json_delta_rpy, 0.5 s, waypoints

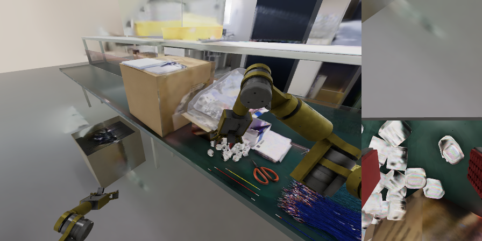R 543 -182 99, 32 5 -95, 9 99 8, 61. L 569 423 -274, 74 1 -67, 2 -100 1, 83. Base. Camera 52 -2 533, 85 0 -53, 0 -100 -1

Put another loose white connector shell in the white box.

{"right": {"position": {"x": -12.2, "y": 57.4, "z": 20.7}, "rotation": {"roll": -4.5, "pitch": -5.4, "yaw": -7.5}, "grip": 0.74}, "left": {"position": {"x": -0.1, "y": -0.1, "z": 0.1}}, "base": {"forward": 0.0, "left": 0.0, "turn_left": 0.1}}
